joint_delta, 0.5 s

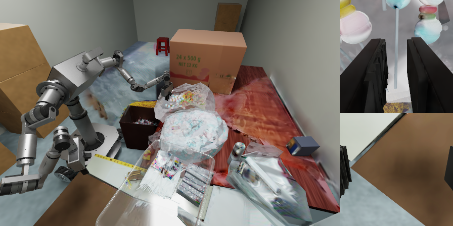R joints 158 -21 -64 -112 87 141 6, 259 -484 207, -5 5 -100, 62 -78 -7, 72. L joints -23 93 -126 -68 49 118 38, 489 427 88, 0 11 -99, -36 -93 -10, 14. Camera 814 -802 968, -18 74 -65, 97 24 1

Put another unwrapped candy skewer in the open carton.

L506503502484502507507501
